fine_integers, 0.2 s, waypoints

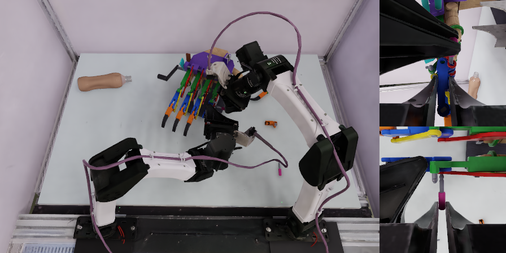R 337 -86 211, 16 55 -82, 94 -35 -5, 9. L 328 -32 213, 99 -11 -6, -6 3 -100, 14. Camera -174 18 958, 51 2 -86, 2 -100 -1
33728,-8554,21130,-22168,-15137,-6452,857,32755,-3171,21316,-11804,13476,-12469,1395

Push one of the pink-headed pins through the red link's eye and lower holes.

33704,-8539,20884,-22265,-15071,-6284,0,32753,-3166,21301,-11803,13479,-12465,0
